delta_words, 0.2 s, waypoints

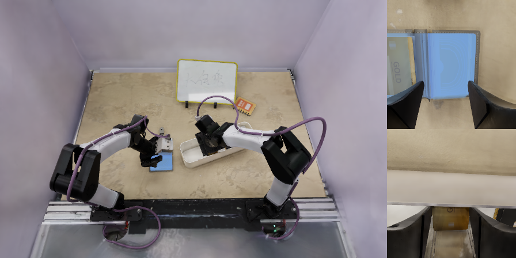R 85 934 423, -12 92 37, 92 -4 39, 54. L -157 924 375, 56 83 -2, 5 -6 -100, 63. Camera 957, 1 87 49, 100 -1 0

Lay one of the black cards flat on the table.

R right 5 down 3 near 6 tipnear 1 tipright 1 close 5 L right 0 tipaway 0 open 1
